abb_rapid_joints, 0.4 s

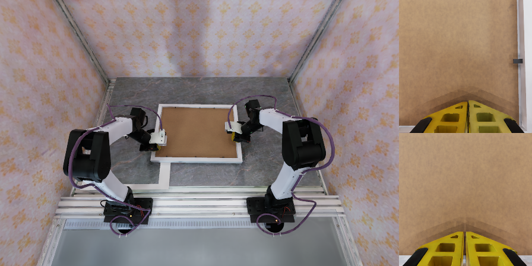R joints 9 106 63 -42 -27 -77, 318 -174 33, 1 46 -89, 100 -4 -1, 0. L joints -2 97 53 -44 27 86, 269 201 36, -2 -45 -89, -100 4 0, 0. Camera -112 3 852, 49 0 -87, 0 -100 0
T_ROB_R: MoveAbsJ [9.4,105.6,63.2,-41.8,-26.6,-76.9], vmax, fine, tool0;
T_ROB_R: g_MoveTo 0.0;
T_ROB_L: MoveAbsJ [-2.5,96.8,53.3,-44.3,27.0,85.9], vmax, fine, tool0;
T_ROB_L: g_MoveTo 0.0;

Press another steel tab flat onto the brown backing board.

T_ROB_R: MoveAbsJ [5.5,103.4,66.7,-49.7,-24.0,-81.6], vmax, fine, tool0;
T_ROB_L: MoveAbsJ [2.0,95.5,58.1,-53.0,24.1,90.4], vmax, fine, tool0;
